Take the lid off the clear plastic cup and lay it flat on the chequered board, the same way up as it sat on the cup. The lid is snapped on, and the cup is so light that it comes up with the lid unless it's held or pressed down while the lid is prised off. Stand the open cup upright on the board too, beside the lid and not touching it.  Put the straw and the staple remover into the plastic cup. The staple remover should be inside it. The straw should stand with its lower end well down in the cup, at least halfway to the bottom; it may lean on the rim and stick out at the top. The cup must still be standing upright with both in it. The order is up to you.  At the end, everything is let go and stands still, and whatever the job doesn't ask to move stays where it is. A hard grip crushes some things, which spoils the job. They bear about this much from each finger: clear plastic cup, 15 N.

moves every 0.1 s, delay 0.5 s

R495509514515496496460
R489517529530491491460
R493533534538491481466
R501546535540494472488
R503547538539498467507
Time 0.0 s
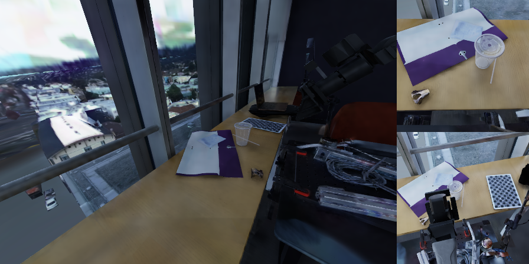C524 R592548370442567546561498580074

R504549540538501463500
R505551540535505460500
R507550538533508458500
R507549537530512457500
R507547536528515457500
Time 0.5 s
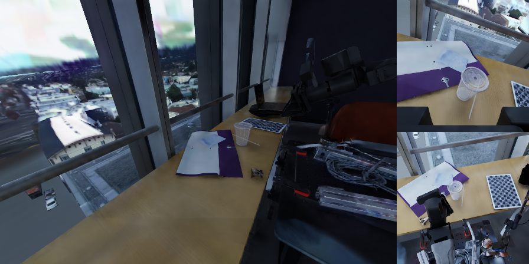C524 R582549383438540568552457573026

R507546535525519458500
R505541535524521460500
R503535534522525466500
R503533532520528469500
R509527520512522475500
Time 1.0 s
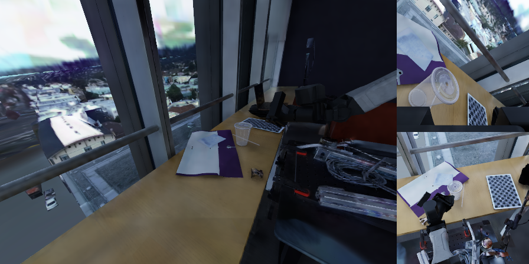C524 R577561401457520588536414537025

R513521507503514479500
R513510501500508487500
R508505501500505493500
R506508501499504495500
R506509501499503496500
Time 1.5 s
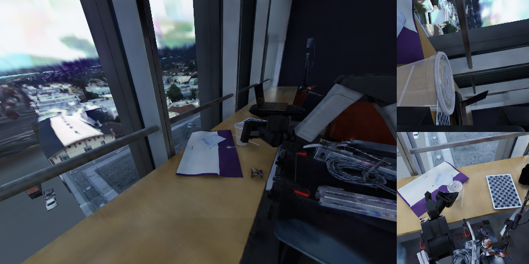C524 R572574415486499599512401501025

R504510501499502496500
R503510501499501497500
R502507501
R502503501
hold
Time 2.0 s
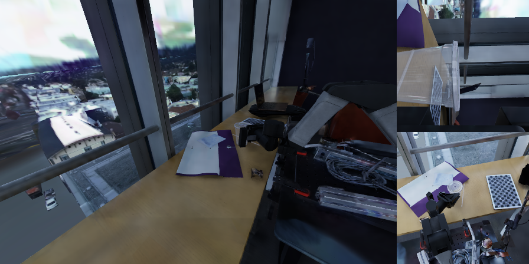C524 R575574415492499600503400499025

hold
hold
hold
R496500504
R494500508
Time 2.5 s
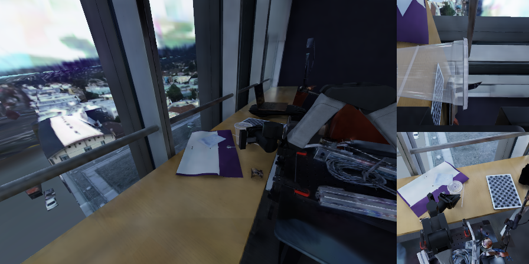C524 R576576415493500600500400500025

R492499511
R493499508
R493499507
R492499507
R492499508
R492499508
R491499508
R492500506
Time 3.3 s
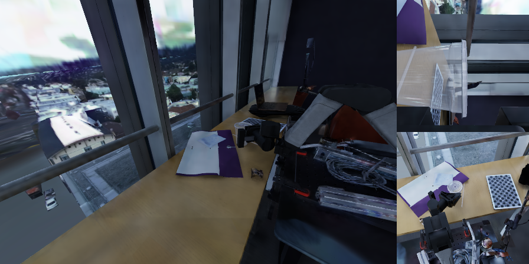C524 R575576418494499600501400499025

R493500504
R495500502
R495500502
R495500502
R495500501
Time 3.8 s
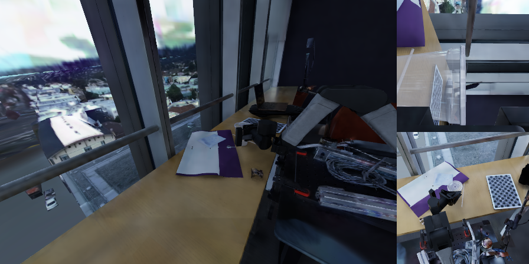C524 R573575420495499600501400499025

R496500501
R497500501
hold
hold
hold
hold
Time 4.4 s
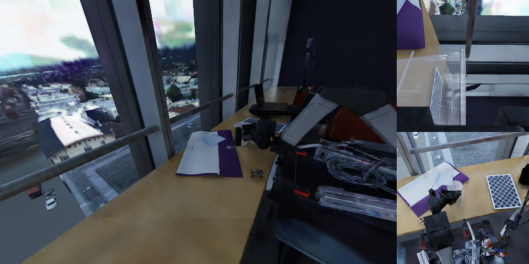C524 R572575421494500600500400500025

R500501500500500500475
R500500500500500500475
R501500500500500500490
R500499500500500500495
R500500500500500500495
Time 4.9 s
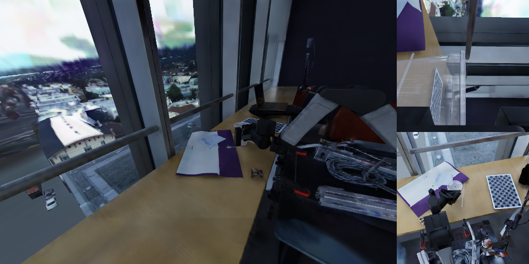C524 R572575421493500600500400500025

R500499500500500500495
R502482501500501500495
R503463502
R516455507500506501495
R528450511502510504495
R545456519503517505495
R558466522504522505495
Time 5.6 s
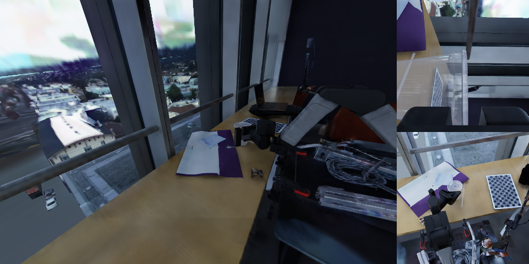C524 R571576421493501600499400501005

R566475523503526504495
R569480522503527503495
R568481520504528504495
R566484519504528504495
R565489519504529503495
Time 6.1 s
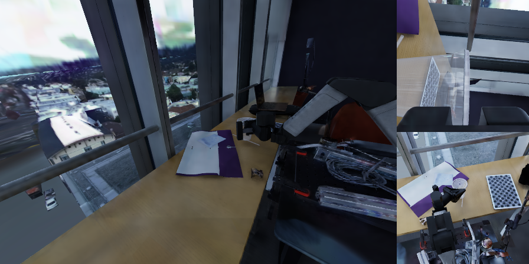C524 R582569428505504600494400504005

R565496519503529503495
R565503518502530502495
R565506517502530502495
R543504508503521502495
R521502499502512502495
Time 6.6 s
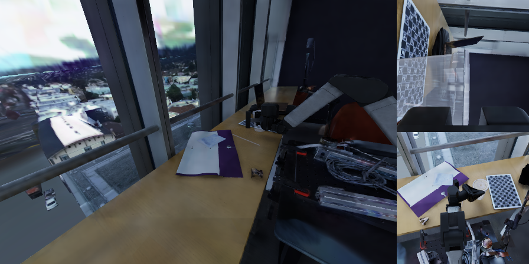C524 R609564440540501592498400503005

R504500494501506501495
R494498494
R494499495
R494500495
R494501496
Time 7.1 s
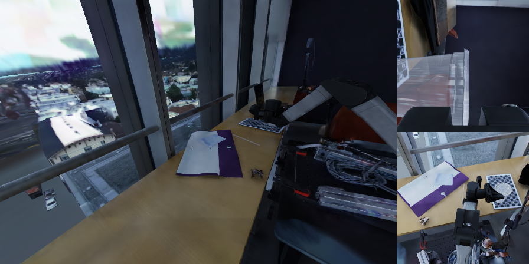C524 R632565449566500575499400501005

R495500497
R498500498
hold
hold
hold
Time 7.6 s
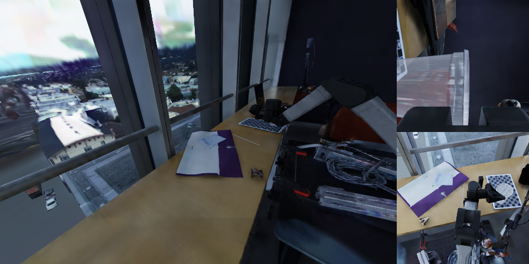C524 R633565448569500572500400500005

R503509501
R505518502
R506526503499501499495
R507531503497501498495
R505531503497501497495
R505528503498501498495
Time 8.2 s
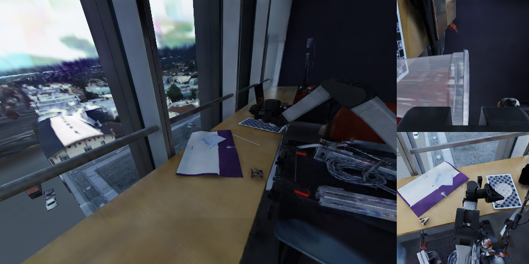C524 R632565447569500572501400499005

R504528504496500497495
R504536504494500495495
R504545503492499494495
R504553503490498493495
R504553502489498493495
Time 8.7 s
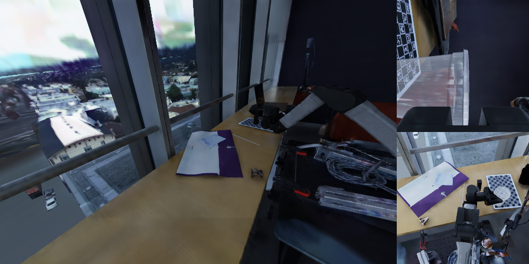C524 R632574448570499571502400497005

R504552501488497493495
R505553500488496494495
R505552500488496495495
R505552500490496496495
R505552500492495498496
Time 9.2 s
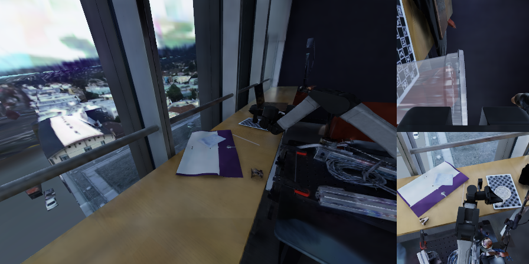C524 R631574449572497569504400492005

R504552501493495498496
R504553501493495499496
R504552501494495499496
R504553501495495500496
R503553502495495500496
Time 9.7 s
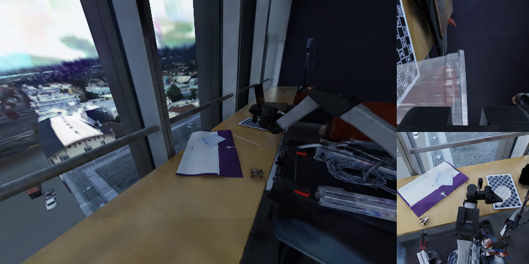C524 R631574449573498568504400492005

R503553502495495500496
R503553502495495501496
R503553502495495500496
R503543501496494500496
R504534501496494500496
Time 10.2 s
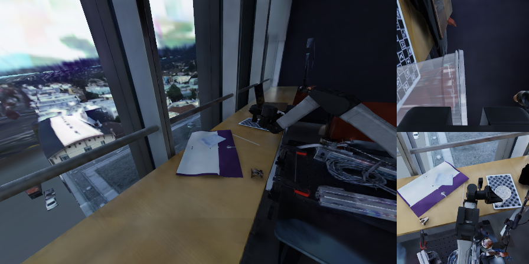C524 R631574449573498568508401488005

R504525500496494500496
R505516500497494501496
R505507500498495501496
R505498500500495501496
R504488500500496501496
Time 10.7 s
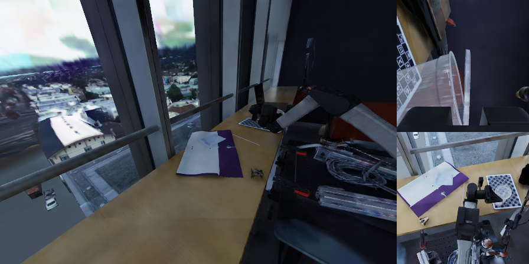C524 R631575449574498568513402483005

R504477500500496501496
R504467500501497502496
R505457499504497503496
R505460499505498504495
R505468499504498503495
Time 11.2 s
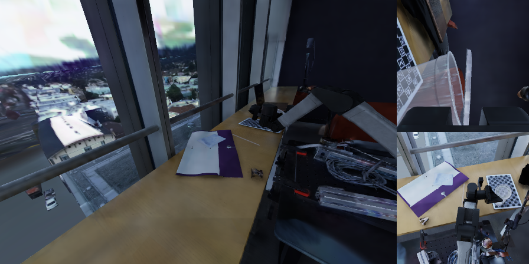C524 R631574449572500570515402484005

R505479500503498502495
R504485500
R504486500
R505486500
R505486499
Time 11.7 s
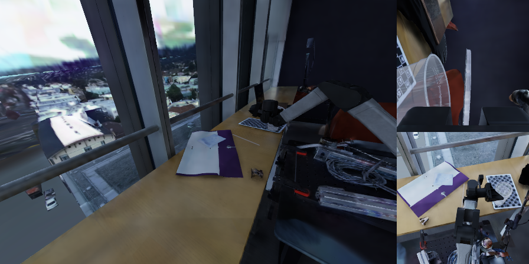C524 R631567449571501570516403484005

R504489500
R504494500
R504500500
R503503500
R501502500
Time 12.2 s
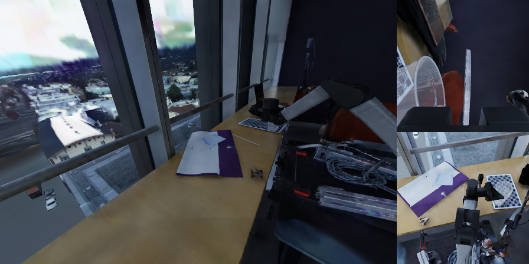C524 R631565449570500572517403484005

hold
hold
hold
R490498512497495498495
R480495523495490496495
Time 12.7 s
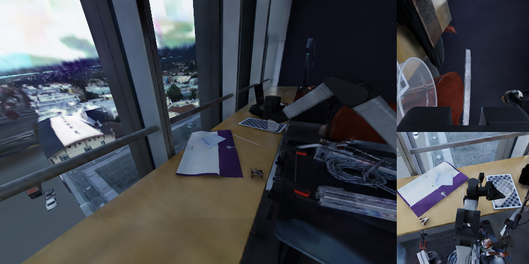C524 R632563449570500572518403483005

R479493525496490497495
R473493531497488498495
R469501534493486496495
R472507530494487496495
R470511531494486496495
R467511534492485495495
R470512530493487496495
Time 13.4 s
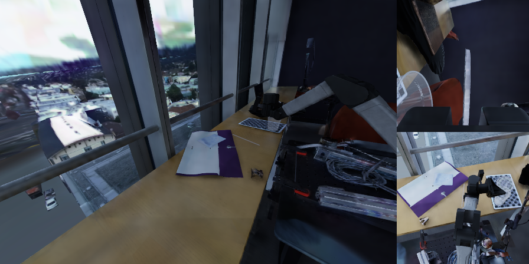C524 R629558454564501577517402487005

R469510531495486497495
R466509534495485497495
R470512529495487497495
R470518528495486497495
R470523528493485497495
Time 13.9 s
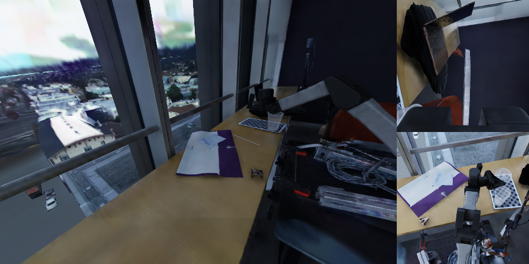C524 R620555466551505586515401497005

R474539527489484496495
R480552525487485496495
R487548519489489497495
R494553517489492498495
R498555515488494498495
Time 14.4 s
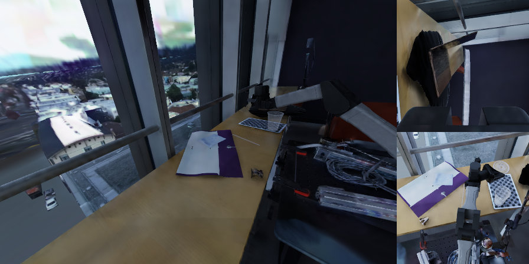C524 R611553476537508592514401503005

R500558515488495499495
R501560513488496500495
R501559512489497501495
R501553510491497502495
R499541507494498502495
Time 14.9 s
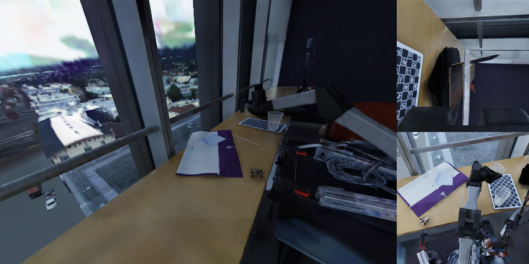C524 R607566482524521595508402519005

R499536505495499502495
R499533505496500502495
R500534504496500502495
R501535503495500501495
R502533502495500500495
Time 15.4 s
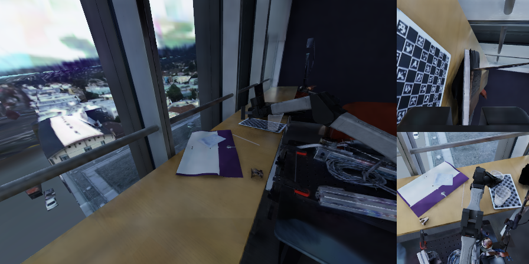C524 R609581485521532592506405532005

R501531502496500500495
R500530502
R500531501
R500532501
R500531501
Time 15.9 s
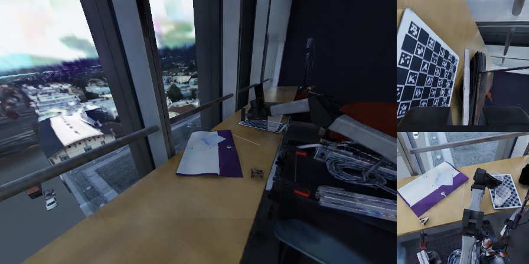C524 R609585486520535591508406534005

R501530500
R501529500
R501527500
R501527500497501500495
R501527500497501500495
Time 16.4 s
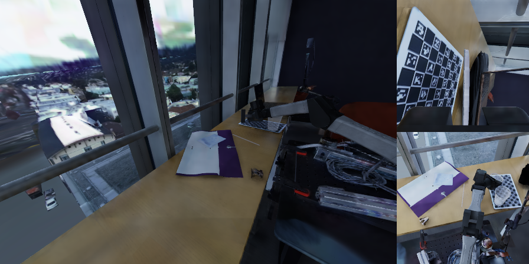C524 R609587486520536591508407535005

R501523500
R501513500
hold
R499493501
R500496501
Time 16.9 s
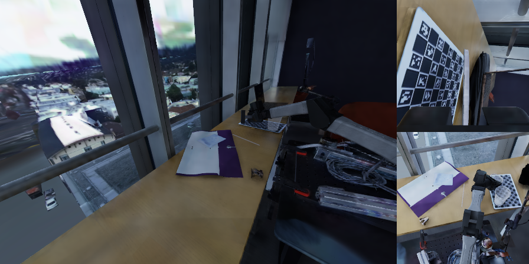C524 R609591486520537591508407536005

hold
hold
hold
R500499500500500500514
R500498500500500500513
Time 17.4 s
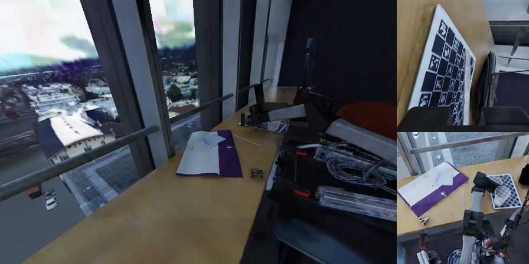C524 R609595486520538590509407537005

R500494500501500500512
R499488501
R498480498503500502500
R496472495505499503500
R493461489506499504500
R490447485506498505500
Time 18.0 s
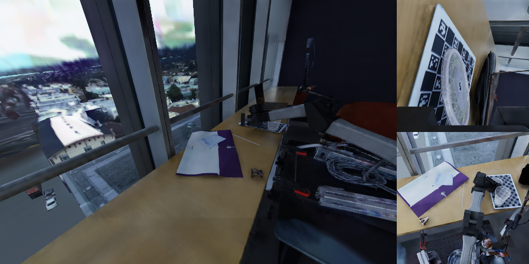C524 R609595486520538590508408537017

R484430481508496509500
R478420477509495512500
R469431465506494517535
R462447454501494522535
R458471440494496527520
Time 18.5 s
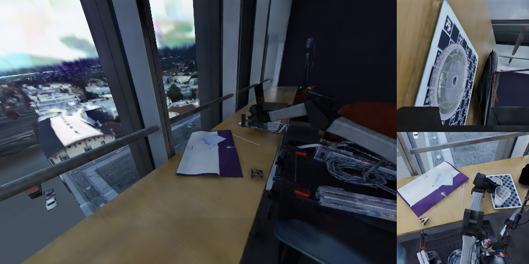C524 R610595484520539590509408538017

R457487432489499531500
R458495427487503534500
R459496425487506536500
R459494425487509536500
R460492425486511536500
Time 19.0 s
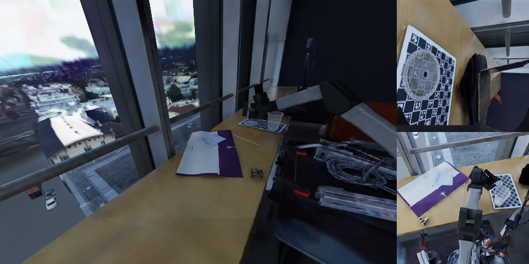C524 R603575471511541591524410537053

R460493424486513534500
R460494423485515533500
R460496423483517531500
R461497423482519529500
R461497423482521527500
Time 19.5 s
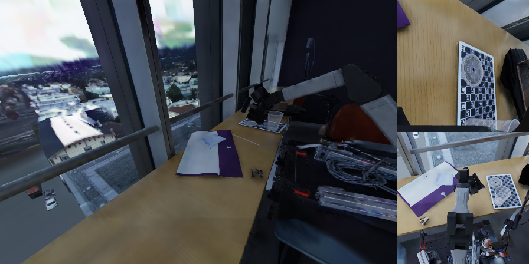C524 R590579443500563578555435553052

R460493425483522526500
R457489426484524524500
R456485427485525523500
R454484428486527520500
R456489427485527517500
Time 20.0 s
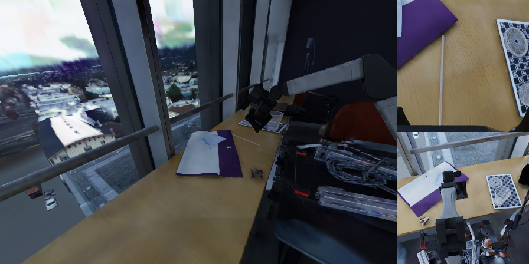C524 R579584413496581559580468550052

R457495428485528513500
R459505427484529510500
R461512426485530506500
R462512425486530504500
R471506449491522504500
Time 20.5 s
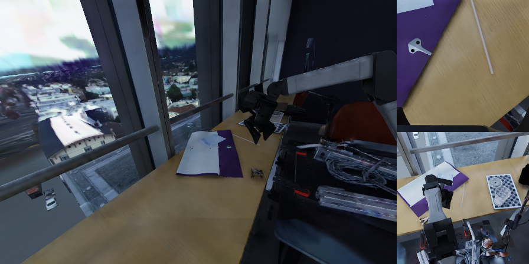C524 R567583384496591540596492528052

R481502472495515505500
R491499489498508504500
R497499497499505502500
R499499497
R499499497
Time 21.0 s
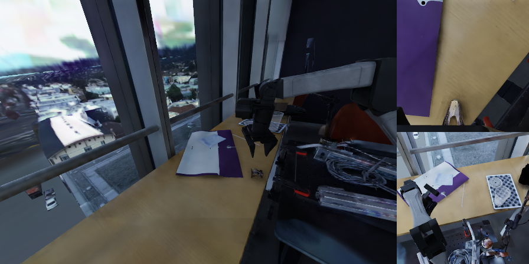C524 R554586355503597524600497497052

R499499498
R500499498
hold
hold
hold
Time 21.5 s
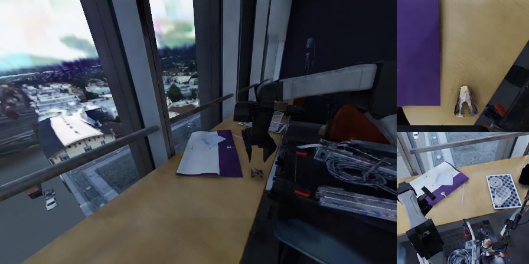C524 R552586353502598522599500489052

hold
R501509506498496499500
R503520513495492499500
R504530517493491499500
R508537518493491498500
R511535511493492495500
R509531504493493496500
R506527501494494497500
R506525502494495498500
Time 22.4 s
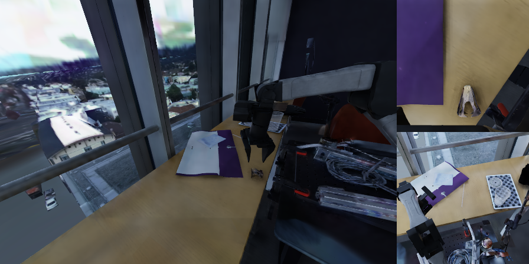C524 R550587356498598520600504492052

R507524503495497497500
R508523503496497497500
R507522502496498497500
R507521501496498497500
R507522502496498497500
